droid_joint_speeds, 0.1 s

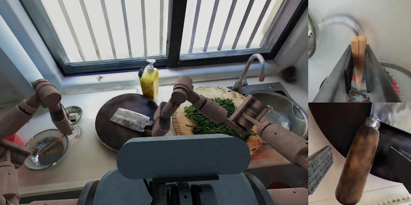R joints -30 97 36 -77 53 97 -17, 391 38 74, 5 33 -94, 99 -13 0, 77. L joints 22 54 -32 -92 -72 113 13, 426 465 74, -4 7 -100, -88 -48 0, 12. Camera -38 33 869, 62 -2 -78, -4 -100 -2

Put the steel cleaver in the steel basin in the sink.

[0.00, 0.00, 0.00, 0.00, 0.00, 0.00, 0.00, 0.14, 0.00, 0.00, 0.00, 0.00, 0.00, 0.00, 0.00, 0.99]
